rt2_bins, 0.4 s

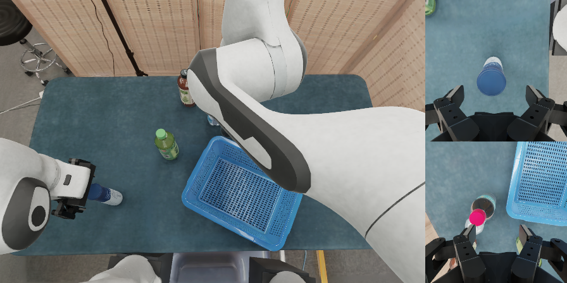R 507 -10 303, 2 2 -100, -98 21 -1, 62. L 239 367 207, 0 0 -100, -100 -1 0, 85. Camera 178 14 850, 36 3 -93, 10 -100 1

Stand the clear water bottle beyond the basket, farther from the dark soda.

0 149 151 116 129 127 119 69 127 128 128 128 127 128 0
